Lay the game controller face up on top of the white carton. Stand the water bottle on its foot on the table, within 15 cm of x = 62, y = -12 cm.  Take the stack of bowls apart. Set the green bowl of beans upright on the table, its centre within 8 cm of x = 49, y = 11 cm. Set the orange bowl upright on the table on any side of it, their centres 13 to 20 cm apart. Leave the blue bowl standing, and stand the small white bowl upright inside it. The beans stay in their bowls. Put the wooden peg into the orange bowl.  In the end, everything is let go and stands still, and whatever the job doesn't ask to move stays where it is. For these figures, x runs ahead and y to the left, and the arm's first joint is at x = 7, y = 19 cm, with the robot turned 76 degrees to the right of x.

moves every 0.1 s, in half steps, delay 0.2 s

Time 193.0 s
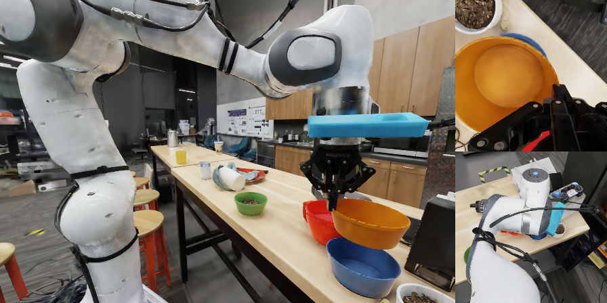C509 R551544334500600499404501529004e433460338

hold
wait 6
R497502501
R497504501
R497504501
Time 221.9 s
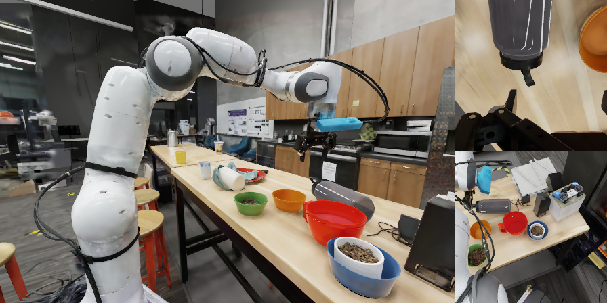C509 R582541419501598520402505482089e469472365

R529544509494504504500
R515510505
R508490502
R506486501
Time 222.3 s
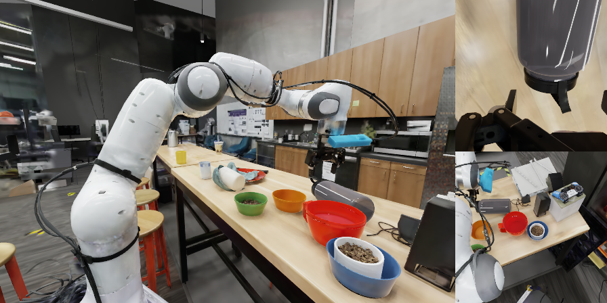C509 R592555422498599515402501481089e481481371

R503490499
R500494500
hold
hold
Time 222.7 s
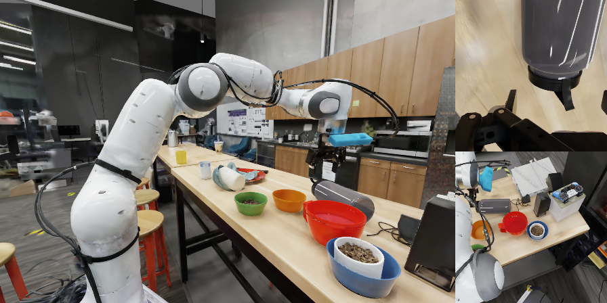C509 R593553422500599516402503482089e481482372

hold
hold
hold
hold
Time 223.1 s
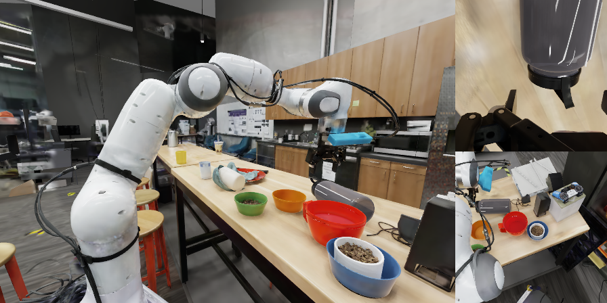C509 R592553422499599516401502483089e481482372

hold
hold
hold
hold
